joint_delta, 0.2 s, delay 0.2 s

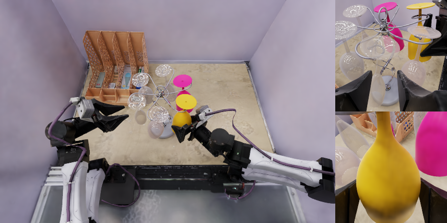R joints 68 43 27 9 28 14, 180 -52 238, 77 63 -11, 61 -77 -18, 79. L joints 13 27 29 19 72 -21, 179 173 333, 48 -87 10, -87 -49 0, 35. Camera -112 11 856, 48 -1 -87, -1 -100 0

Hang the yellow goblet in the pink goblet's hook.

R490546468598481503459 L500500500500500500501
